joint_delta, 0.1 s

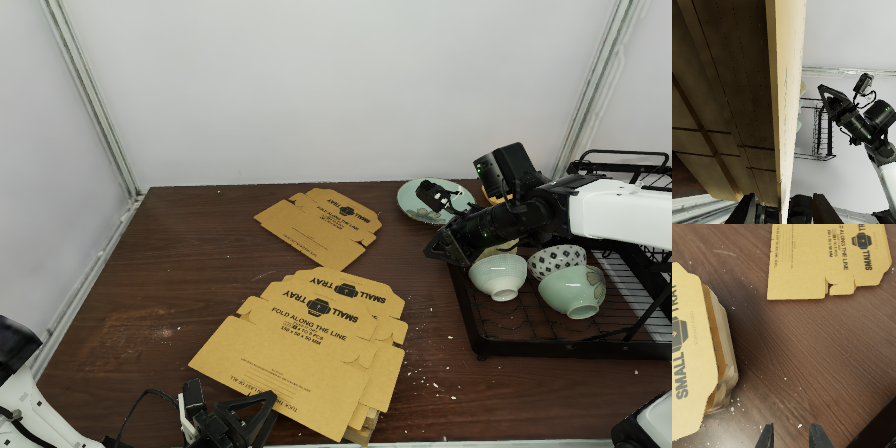R joints 27 84 59 -25 -19 -14, 324 -176 160, 40 55 -73, 76 -65 -8, 23. L joints -105 100 12 72 -62 -106, 72 89 103, 74 -66 -13, 12 -7 99, 37. Camera -191 -15 654, 76 1 -65, 0 -100 -2

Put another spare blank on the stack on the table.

R500500500500500500501 L500505494508481499499
